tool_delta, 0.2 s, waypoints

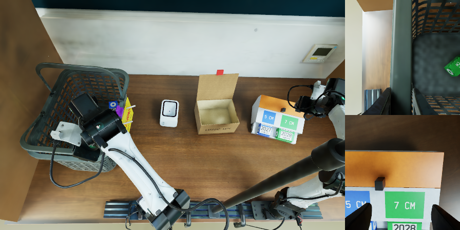R 610 725 516, 15 82 55, 97 0 -26, 60. L -258 610 247, -58 82 1, 5 2 100, 22. Camera 940, 3 84 54, 100 -4 0

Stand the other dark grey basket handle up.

R501500500500500499501 L503503496497501500498
